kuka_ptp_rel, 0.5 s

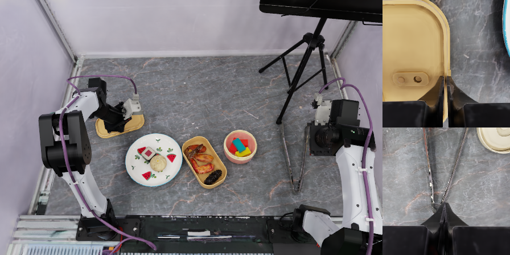R joints -12 60 56 -59 -5 -10, 216 -335 157, 47 0 -88, 0 -100 0, 0. L joints 6 109 72 -46 25 76, 363 305 26, 15 -41 -90, -95 -32 -2, 3. Camera -169 7 969, 49 3 -87, 1 -100 -3

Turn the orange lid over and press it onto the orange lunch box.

R: PTP_REL {A1 -1.03, A2 0.22, A3 1.72, A4 -1.03, A5 -6.57, A6 0.25}
R: GRIP(28.0)
L: PTP_REL {A1 -0.23, A2 -2.47, A3 4.81, A4 -7.27, A5 0.62, A6 -0.58}
L: GRIP(0.0)
